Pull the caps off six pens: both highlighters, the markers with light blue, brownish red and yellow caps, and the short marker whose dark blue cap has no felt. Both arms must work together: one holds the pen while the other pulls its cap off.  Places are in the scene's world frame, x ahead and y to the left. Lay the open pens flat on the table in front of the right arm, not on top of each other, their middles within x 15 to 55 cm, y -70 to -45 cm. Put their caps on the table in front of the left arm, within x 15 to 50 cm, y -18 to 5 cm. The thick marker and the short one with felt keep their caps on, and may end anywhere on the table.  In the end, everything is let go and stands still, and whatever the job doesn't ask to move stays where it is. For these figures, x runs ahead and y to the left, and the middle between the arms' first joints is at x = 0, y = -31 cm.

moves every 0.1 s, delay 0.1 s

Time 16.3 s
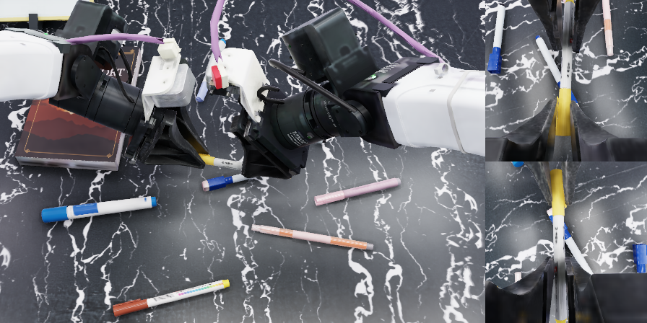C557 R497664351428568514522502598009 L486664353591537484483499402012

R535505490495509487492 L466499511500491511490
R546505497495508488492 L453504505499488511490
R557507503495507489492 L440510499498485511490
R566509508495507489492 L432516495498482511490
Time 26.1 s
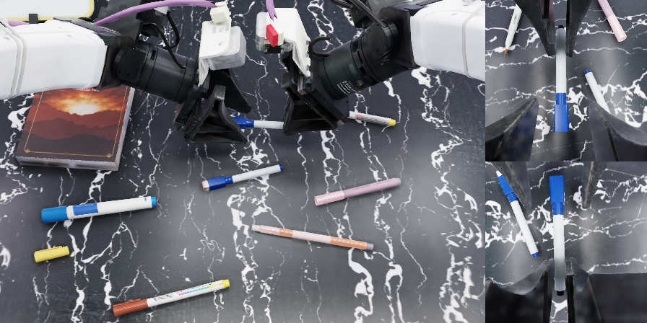C557 R510664367425566504506501600008 L500663366592538493492499400048

L498511505499496504500
L497511506499496504500
L497510505500496503500
L498510505500496503500
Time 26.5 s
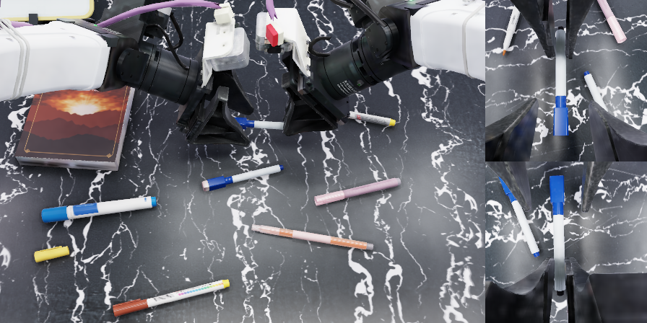C557 R510664366425567504506502600008 L501663366592539493493499400048

L498509505500497503500
L498508502499498502500
L498506500
L499503499
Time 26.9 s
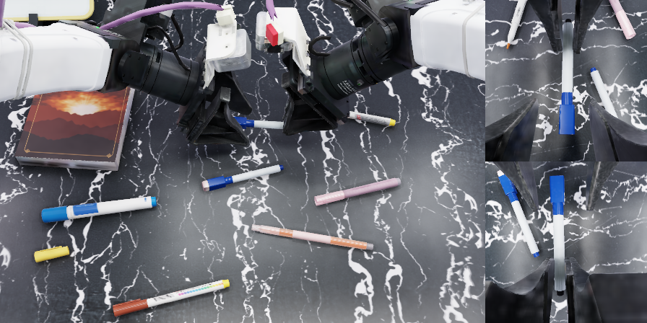C557 R510664367425567504506502600008 L500665367591541495496499400048

hold
hold
hold
hold
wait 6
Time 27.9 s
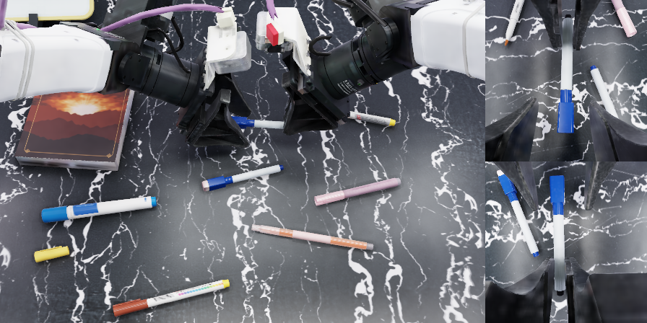C557 R510664367425567504506501600008 L500666367591541495496498400048

hold
L500498500500500500460
L500498500500500500460
L500498500500500500464
L500498500501500500489
